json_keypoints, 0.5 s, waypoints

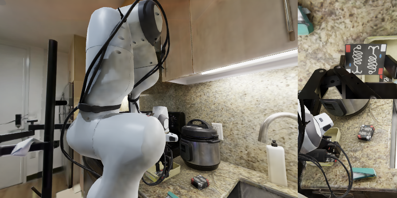R 326 199 55, -1 0 -100, 2 100 0, 64. Camera -100 -287 404, 59 80 6, 81 -59 -4
{"arm": {"points": [326.8, 199.7, 174.7, 325.2, 157.4, 54.9, 326.9, 241.2, 54.6]}}

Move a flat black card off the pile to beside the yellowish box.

{"arm": {"points": [327.2, 200.4, 175.2, 327.5, 163.1, 55.2, 328.3, 237.3, 55.1]}}
